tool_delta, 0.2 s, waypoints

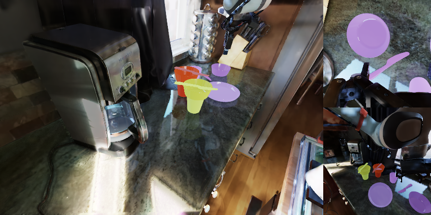R 352 269 880, 4 97 22, -25 22 -94, 88. Camera 450, 0 61 80, 100 -1 0

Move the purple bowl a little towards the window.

R503500503503503502501
